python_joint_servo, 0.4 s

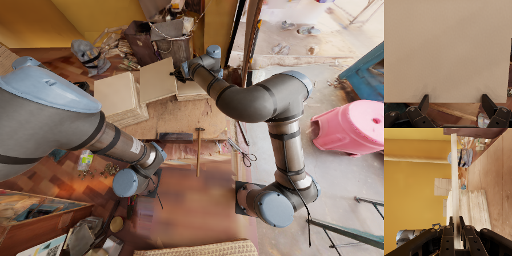R joints -56 -141 -56 -171 217 -99, 660 238 206, 5 99 -9, 3 -9 -100, 13. L joints -29 -97 -105 -67 90 126, 370 688 186, 1 1 -100, -91 -42 -1, 88. Camera 72 -21 765, 37 12 -92, 14 -99 -7
right.servo_j([-0.977, -2.458, -0.983, -2.988, 3.794, -1.736])
right.gripper.move(0.013)
left.servo_j([-0.511, -1.687, -1.839, -1.173, 1.571, 2.191])
left.gripper.move(0.088)

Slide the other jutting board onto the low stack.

right.servo_j([-0.988, -2.456, -1.007, -2.924, 3.777, -1.686])
right.gripper.move(0.000)
left.servo_j([-0.510, -1.683, -1.831, -1.193, 1.572, 2.192])
